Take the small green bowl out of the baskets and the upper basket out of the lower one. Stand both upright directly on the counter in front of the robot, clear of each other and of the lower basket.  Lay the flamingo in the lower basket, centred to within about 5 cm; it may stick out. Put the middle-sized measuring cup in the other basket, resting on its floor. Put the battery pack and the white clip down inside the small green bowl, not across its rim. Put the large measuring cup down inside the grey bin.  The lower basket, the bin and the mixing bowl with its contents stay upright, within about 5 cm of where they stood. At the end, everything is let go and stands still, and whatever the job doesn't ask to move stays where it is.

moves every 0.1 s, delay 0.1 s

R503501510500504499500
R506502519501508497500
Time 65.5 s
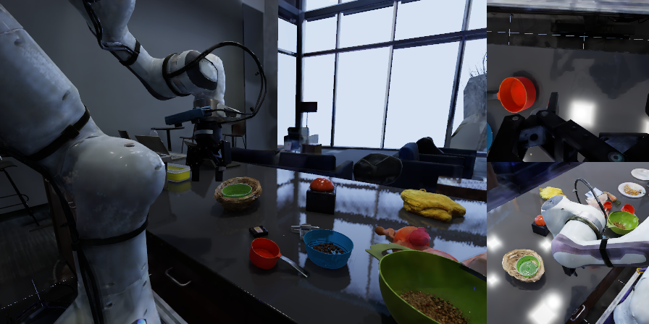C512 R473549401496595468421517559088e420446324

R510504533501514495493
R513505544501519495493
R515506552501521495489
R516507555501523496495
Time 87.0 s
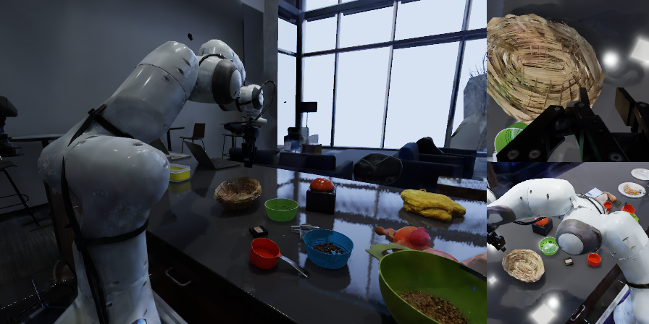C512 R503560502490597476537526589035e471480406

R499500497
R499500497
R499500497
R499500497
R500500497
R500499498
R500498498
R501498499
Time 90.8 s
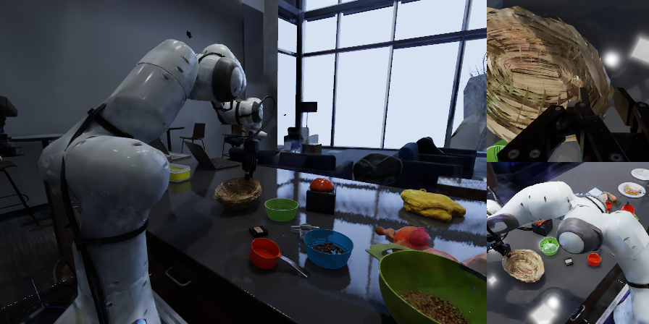C512 R503574499490597476537526589026e472479405

R500503502500501500482
R500502501500501500491
R500502501500501500491
R500502501500501500491
R500502501
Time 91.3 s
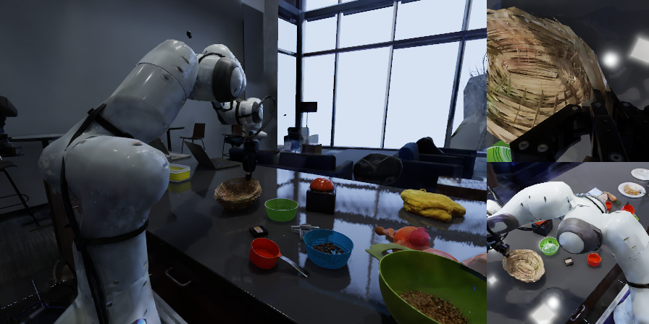C512 R503574499490597476538526589009e472479405

R499502501
R499502502
R499502502
R499493501
R499484501
R499471500498500501491
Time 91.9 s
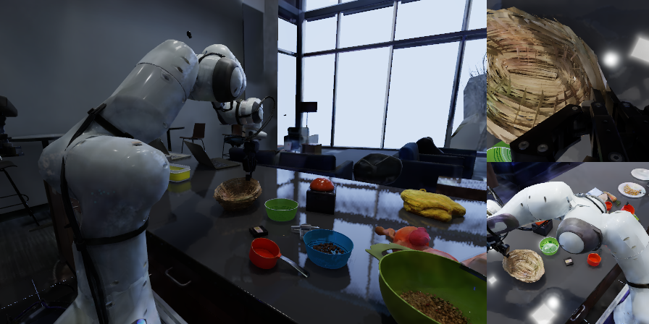C512 R503574500490597476538525589009e472479405

R498458498496499502491
R498451497495499503492
R497449497494499503492
R497460498495499503493
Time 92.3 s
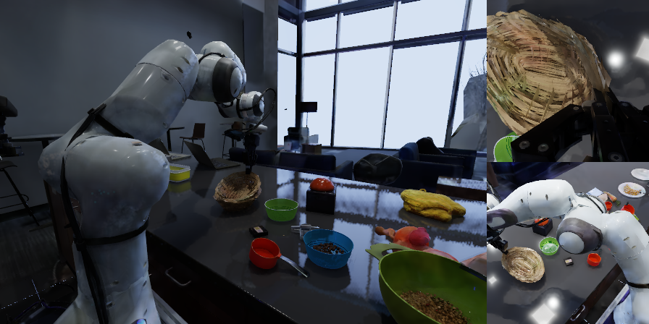C512 R503565499488596474539529588007e472480406

R497470499496498502494
R498482500497498501495
R498488500498498501495
R498491499498498501495
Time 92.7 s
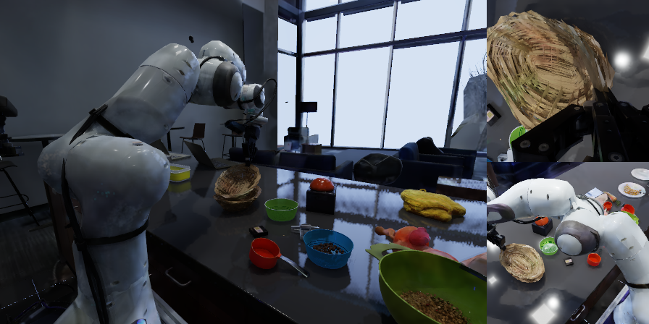C512 R503559499487595471539532586006e472482407

R498490498498498500495
R498489497498498500495
R498488497
R499489498
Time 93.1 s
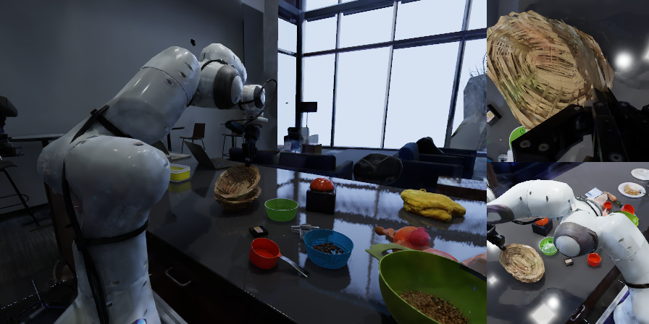C512 R502558499486594470539533586006e472483408

R500493498
R502497498
R503500498
R503501498
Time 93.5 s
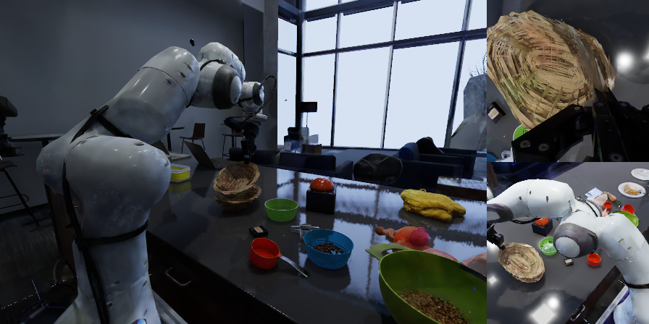C512 R502556499487594469538533586006e471483408

R502501499
hold
hold
hold
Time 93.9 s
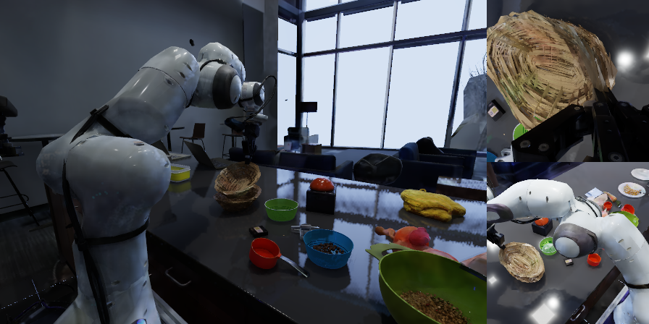C512 R502556499487594469537534586006e471483408

R499491499
R499481498
R493471491500496500495
R487464484500493499495
R478470473500487498495
R471478462499484497495
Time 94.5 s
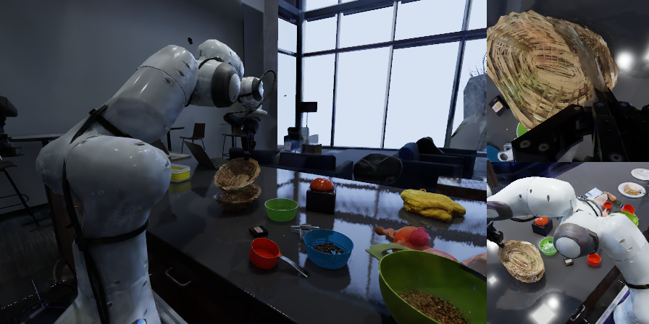C512 R501550498488594469534533588006e470481407

R466489453497481496495
R465498447497480495495
R467503445497480493495
R469507444497480493495
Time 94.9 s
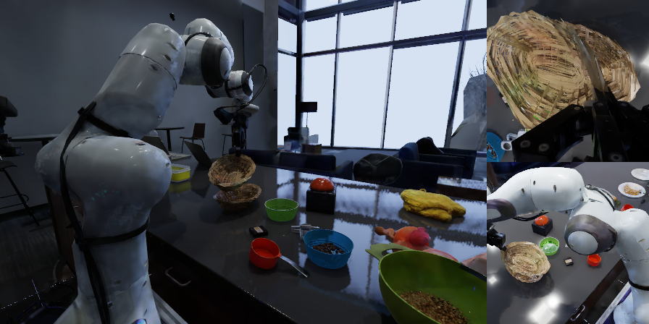C512 R492546490492594466518535592006e465468400

R470509444496480493495
R471510445497479493495
R472511446497479493495
R472512447497479493495
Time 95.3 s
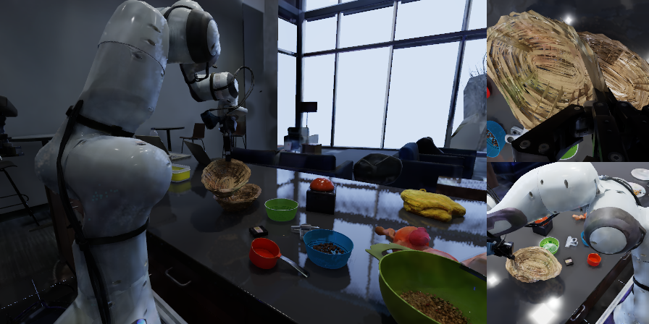C512 R482549478501592461502539592006e458458391

R473512447497479493495
R474512448496479494495
R475512449496479494495
R476514450496479494495
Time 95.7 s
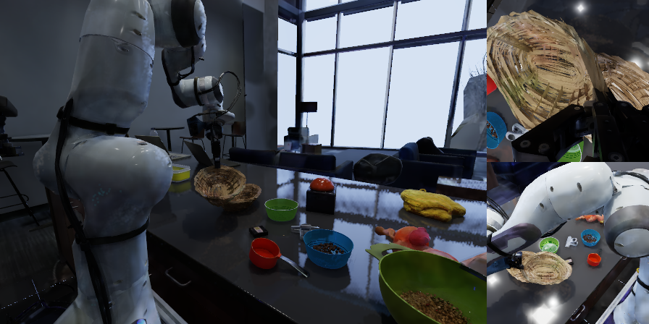C512 R472553466510590457486544589006e453452383

R477516452496479494495
R478519453496479494495
R479521454495479495495
R480522455495479495495
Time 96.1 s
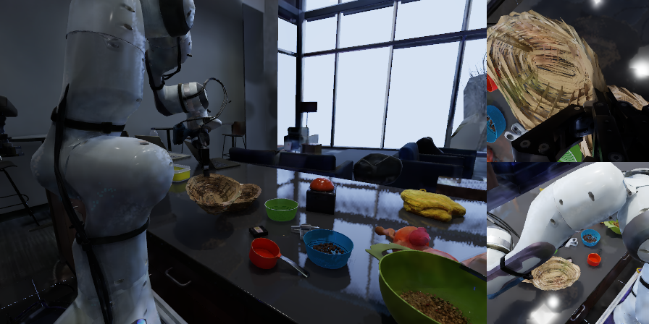C512 R464558455518587454470550582006e448449378

R482524457495479495495
R484524460495480495495
R491517468497484496495
R495517474498487496495
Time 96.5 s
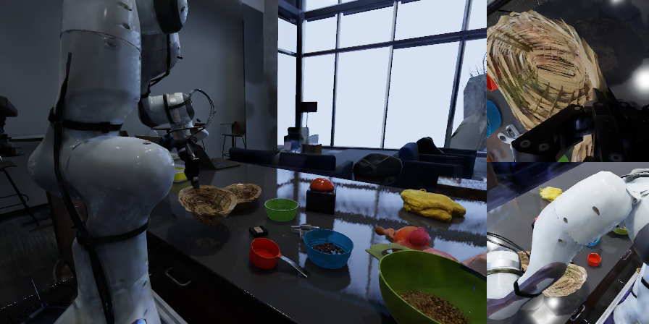C512 R456566445527583451458556571006e445448376

R500517479499489496495
R502516482500490496495
R502517485501492497495
R502517488502494497495
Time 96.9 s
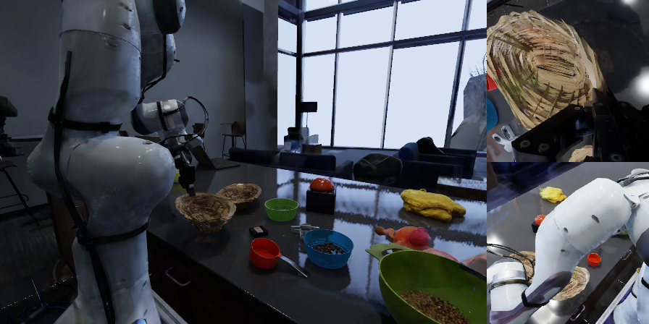C512 R454571441531581450453558566006e444448376

R503516491502495497495
R503515492502495497495
R503515493502496496495
R503513494502496496495
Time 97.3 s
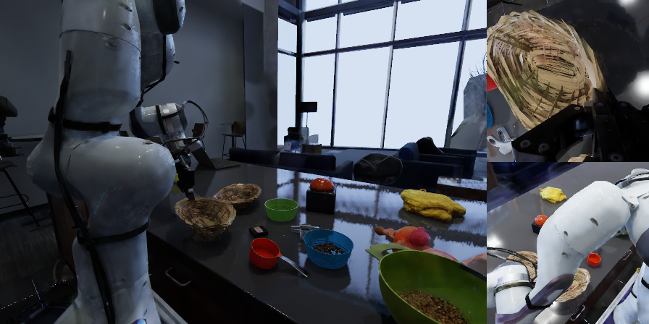C512 R453574440531581451452558565006e444448377

R503514494502497496495
R502514494502497496495
R502514494502497496495
R503512494502498496495
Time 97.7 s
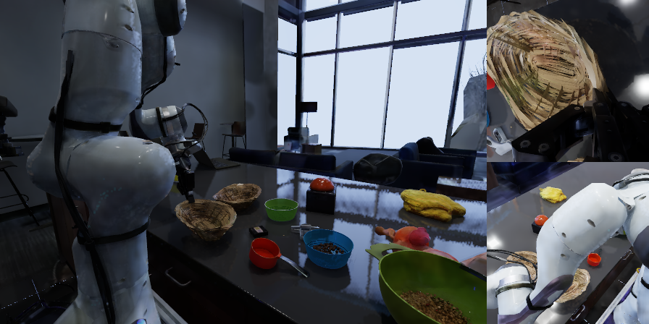C512 R453576439532581451451558565006e444448377

R503510495502498496495
R503508495502498496495
R503507495502498496495
R503506496502498496523
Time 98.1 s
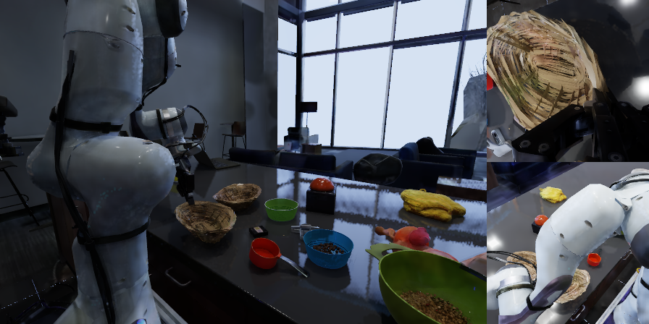C512 R453577439531581451451558564006e445448378

R503506496502498496523
R502506495502498497523
R501504496502499498512
R501502497
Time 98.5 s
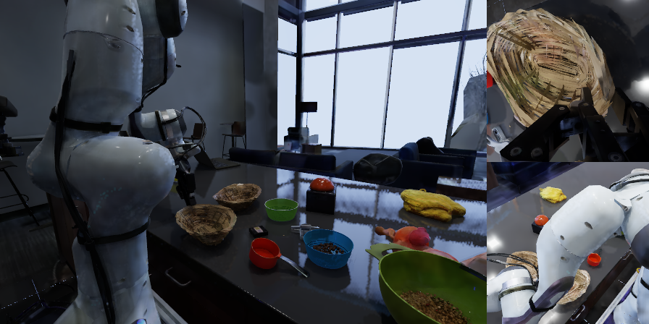C512 R454579438534581452451559564028e444448378

R501499498
R502497499
R502496500
R502496500
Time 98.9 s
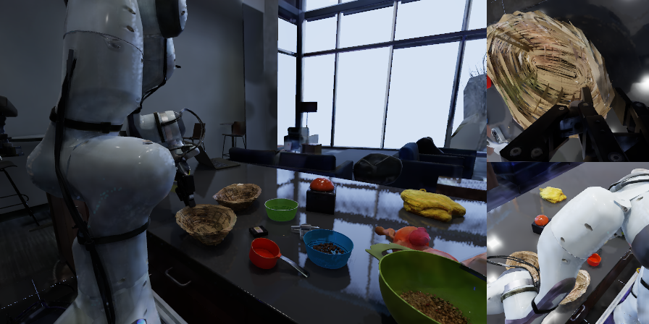C512 R453580438535581453451559565028e444448378

R502496500
R501496500
R500497499
R500498499
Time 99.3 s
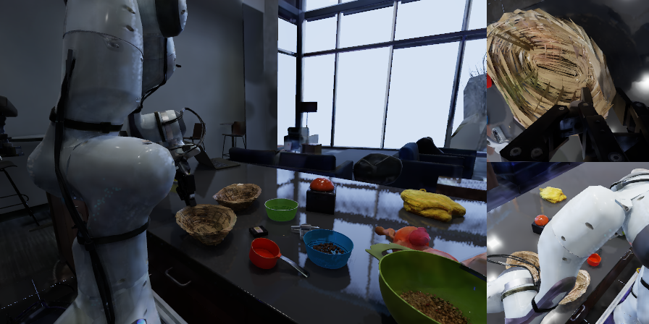C512 R454579438535581453452558565028e444448378

hold
hold
hold
hold
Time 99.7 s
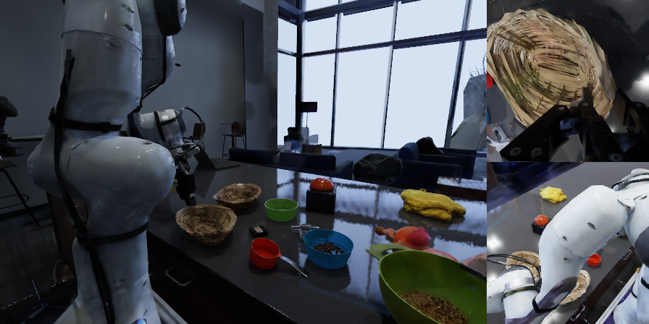C512 R454579438535581453452558565028e444448377

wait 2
R496492505
R493484510
R499475509500498502500
R506468507499497503500
R520470498499496505500
R530475489500496507500
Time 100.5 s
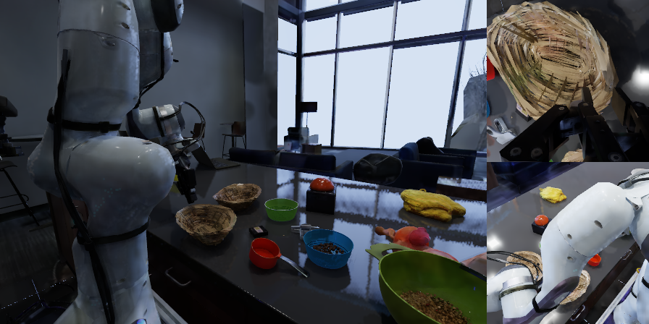C512 R455574440537582456449557564028e443447374

R537481482500497508500
R539488477501497509505
R538493476502496509505
R536496477502496510500
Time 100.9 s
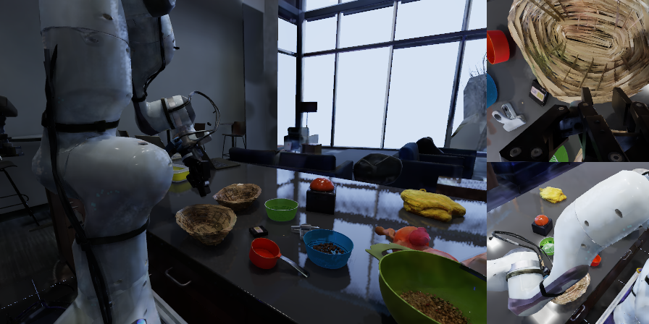C512 R468568437535583458443555561031e443444366

R536497477503495509505
R536498479503495509500
R537498480503495509500
R538498480503495509505
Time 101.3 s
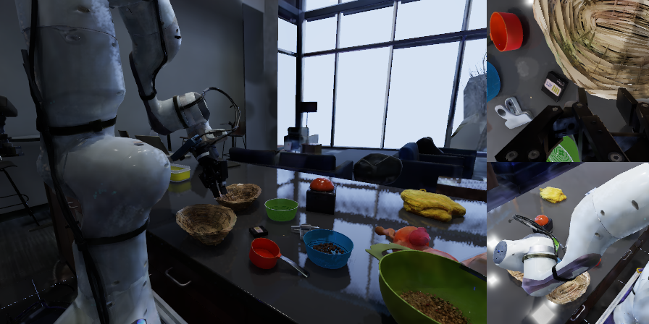C512 R481567431532586461435550558038e442442359

R539498481504495508500
R539498481504495508500
R540498481504494507500
R541498481503494507500
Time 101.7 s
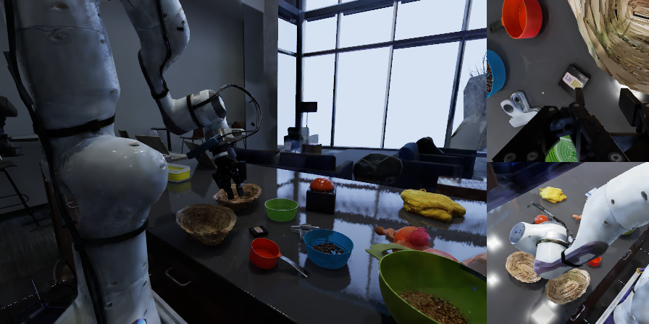C512 R494567425527590465428543555043e442441354

R541498482503494506500
R543498482503493506508
R544498482503493506508
R545498482503493505508
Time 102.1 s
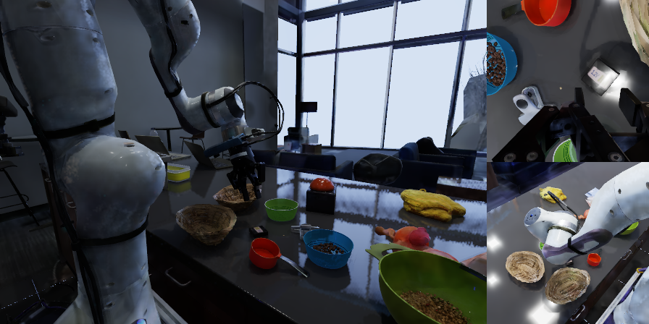C512 R507567419523592469422536551047e443441351

R545498482503493505505
R545498482503493505505
R545498483503493505505
R547498484503493505505
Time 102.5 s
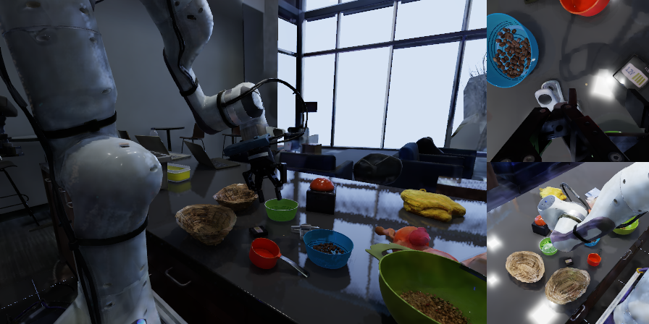C512 R520566413520594474417530546055e445441350

R548498485503493505505
R549499487503494506505
R549501488503494506505
R550504490503495507505
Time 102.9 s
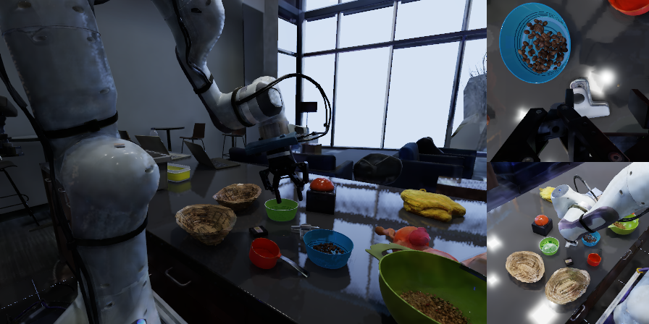C512 R533564406519596479412526540060e447441348

R551507491503495507500
R553508491503495508505
R554509491503495508500
R555509491503495507500
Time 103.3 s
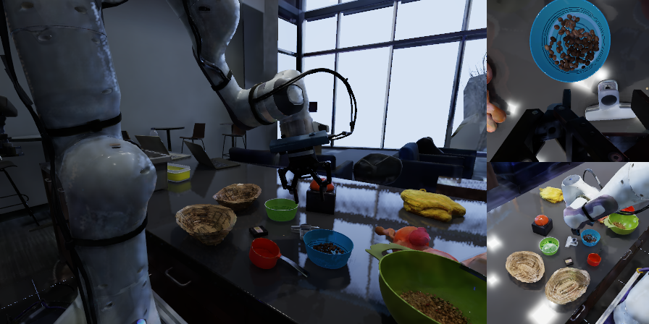C512 R545563401516597483408521534067e451441349

R556509491503495507505
R556509491503494507500
R556509490503494507500
R556509489503494506500
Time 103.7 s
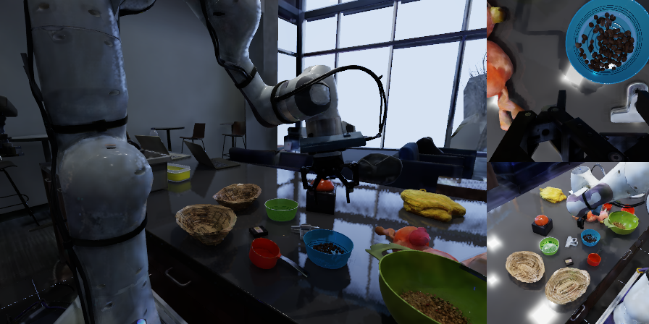C512 R559563396512599488405515527074e458443353

R556509489503495506500
R555509489503495507500
R555509488503494507509
R555509488503494507509
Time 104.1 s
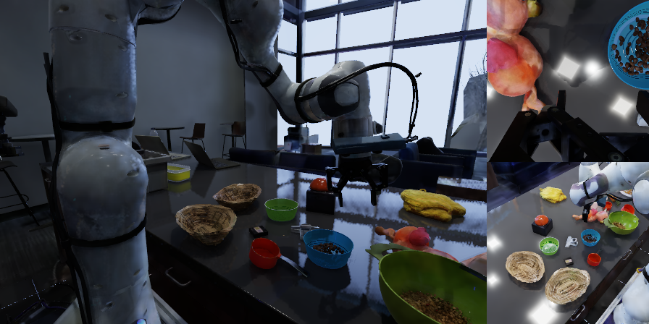C512 R572562390510599492403511521074e466446356

R554510488503494507508
R541510494502496507500
R538510496502496506500
R534510499502497506500
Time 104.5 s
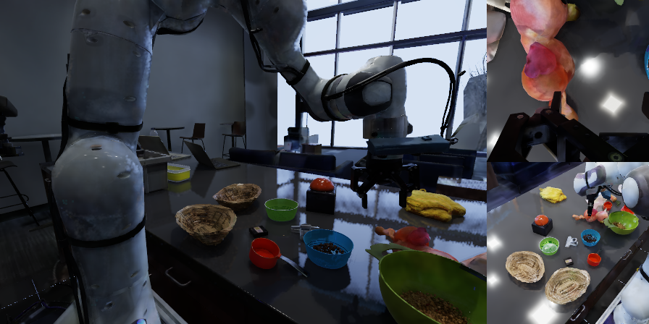C512 R585562385507600496401507515083e475449358

R532509500502497506500
R527509501502497506500
R525510502502498505505
R522510503502498505505
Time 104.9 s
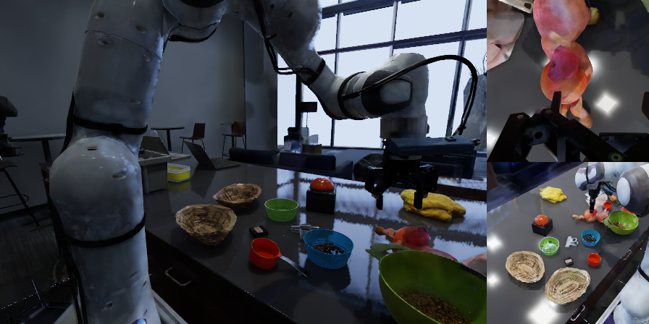C512 R592562382505600497401505511083e480452359

R519510504502498505505
R518510505502498505500
R517510505503499505500
R515510506503499504500
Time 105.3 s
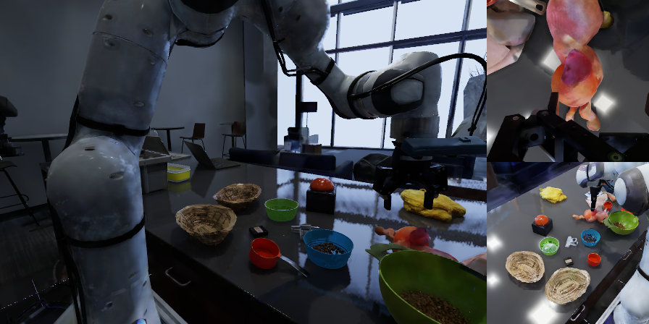C512 R596562381504600498401504509088e483454360

R515510506502499504500
R514510506502499504500
R512510508502499504500
R510510509502500504500
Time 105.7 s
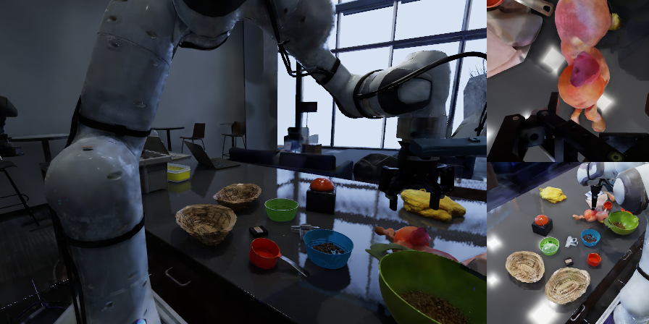C512 R598562380504600498400504508088e485456360

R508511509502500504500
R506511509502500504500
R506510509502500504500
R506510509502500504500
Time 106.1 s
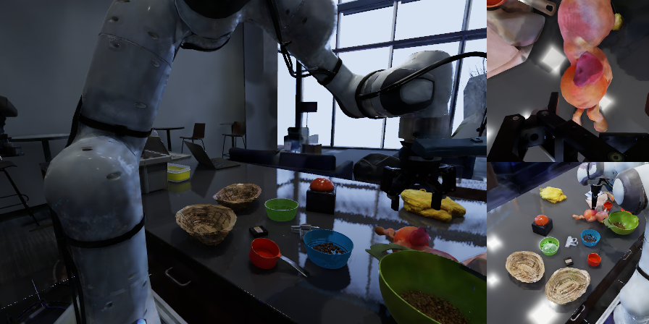C512 R599562380503600499400503508088e486456360

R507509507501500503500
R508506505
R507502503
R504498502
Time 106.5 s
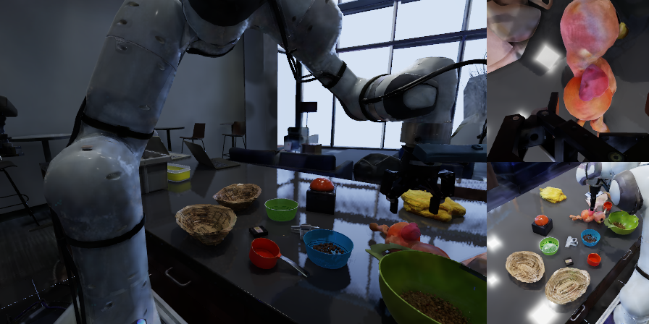C512 R600565382500600500400500508088e488459361

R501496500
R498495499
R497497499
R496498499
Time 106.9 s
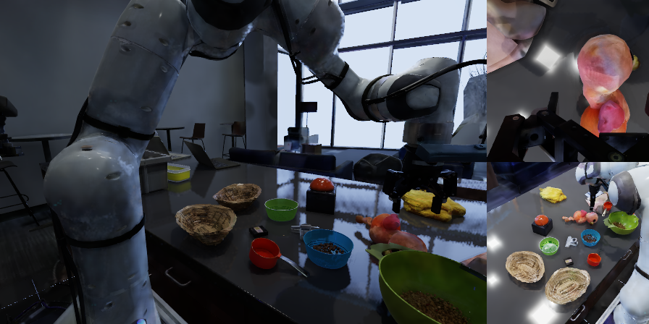C512 R601565382500600500400500508088e490460362

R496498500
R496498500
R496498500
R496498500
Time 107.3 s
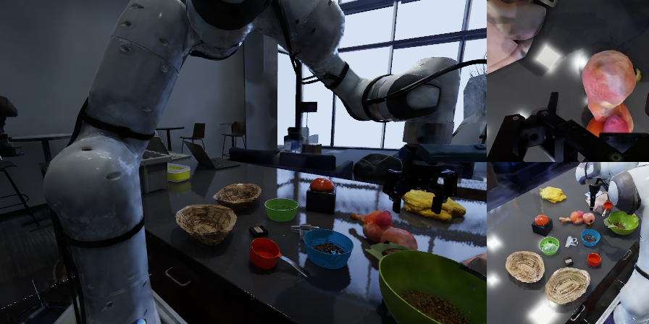C512 R601565382500600500400500508088e490460361

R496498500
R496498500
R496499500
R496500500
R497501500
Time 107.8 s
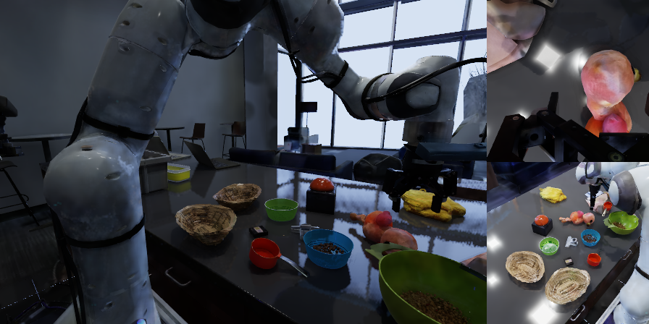C512 R601564382500600500400500508088e489459361

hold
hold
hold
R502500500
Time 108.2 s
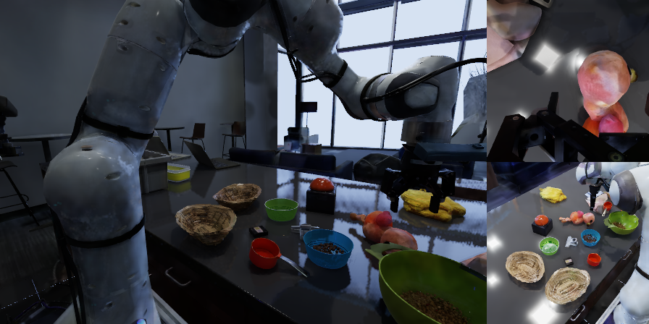C512 R600564382499600500400499508088e489459361

R502500500
R500501510
R498502519500499499500
R494502533500498499500
R492503542500497499500
R490504546
R490506545499499499500
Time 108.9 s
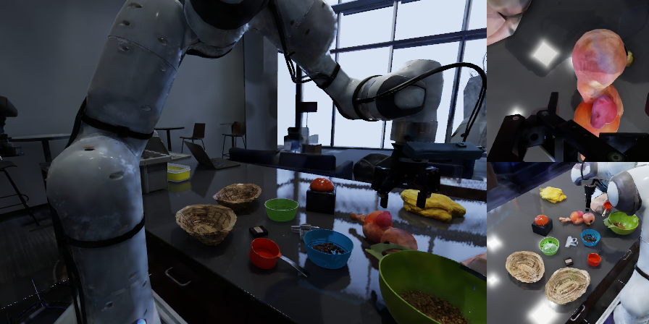C512 R597565392499600501400499504088e488459363

R491508543499499499500
R496516528
R500524515
R505531503497502499500
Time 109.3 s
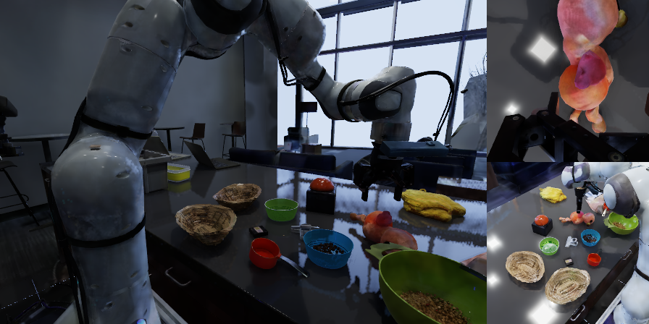C512 R593566405499600502400499500088e487459366

R508535498497502499500
R509537498497502499500
R509538499498502499500
R509537499
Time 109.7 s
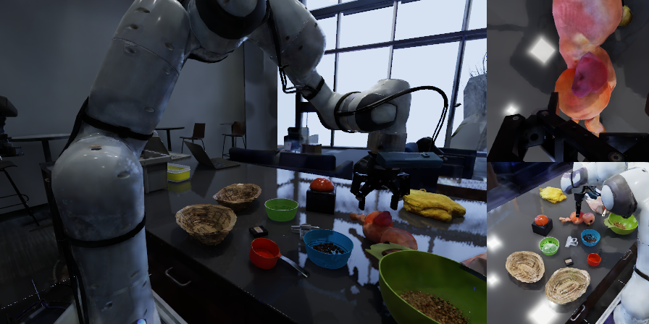C512 R592574405499600501400499500088e488461368

R509536500
R509531500
R509526500
R508519501
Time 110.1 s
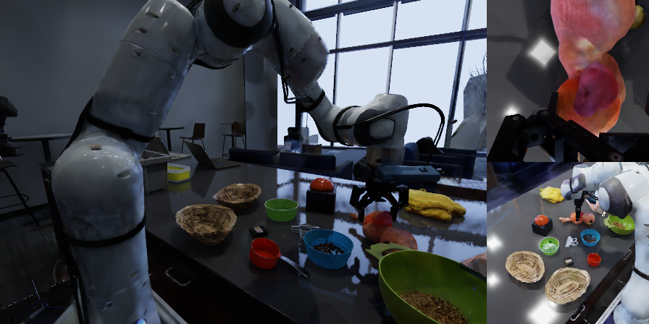C512 R592582405499600500400499500088e491463369

R508513501
R508509501
R508508501
R508508500
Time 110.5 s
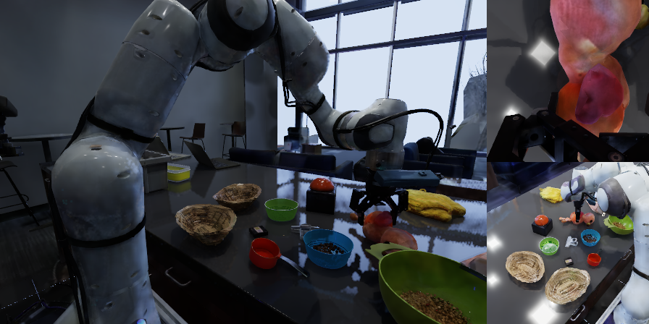C512 R592584405499600500400499500088e492464370

R508508500
R507507500500502500460
R507506501500502500460
R506503501500501500460
R505501502499500500460
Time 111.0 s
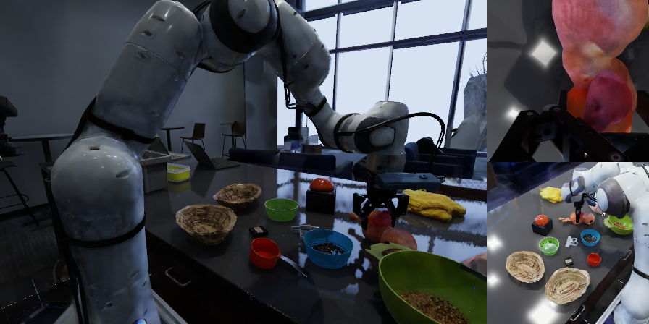C512 R593586405500600500400500502065e493465370

R503501501499500500460
R501501500499500500460
R500501500499500500460
hold
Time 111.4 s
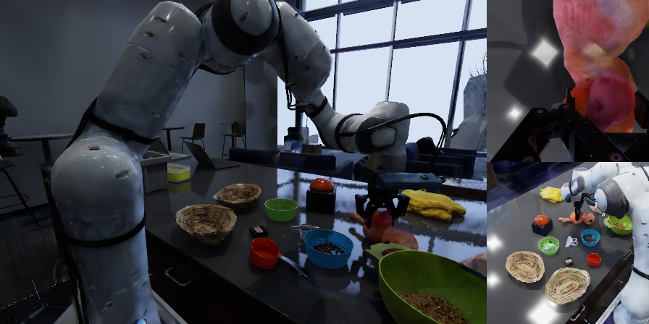C512 R594586405500600501400500502058e493466370

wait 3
R499490499
R499481499
R499469499
R498458498
R496453497
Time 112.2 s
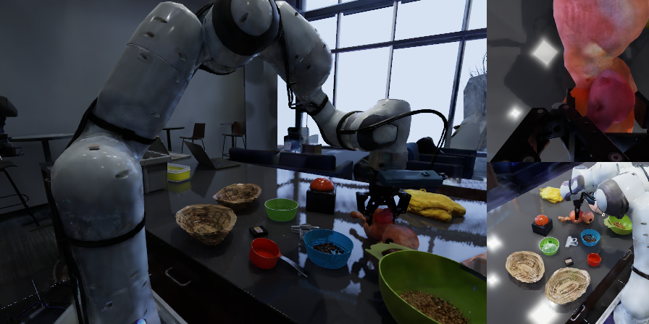C512 R595583406500600501400500503058e493466370

R493450495
R491458494
R491468493
R491479492
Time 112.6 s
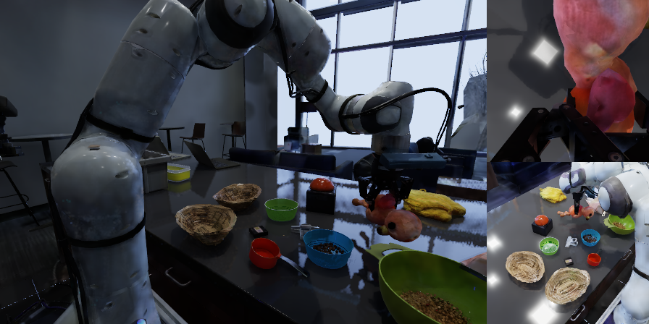C512 R596573407500600501400500503058e491463369

R491487492
R492490492
R492490492
R492490492
R492490492
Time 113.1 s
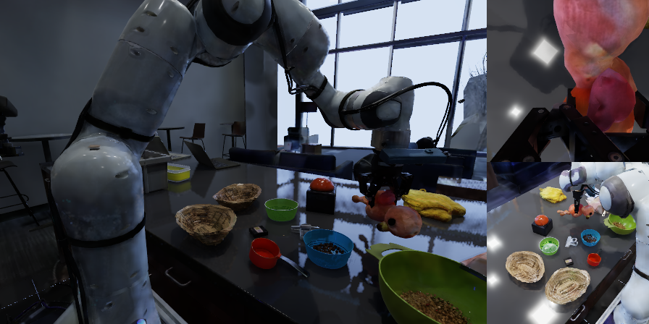C512 R596571407500600501400500503057e490462368

R492491493
R493492494
R493495496
R494499498
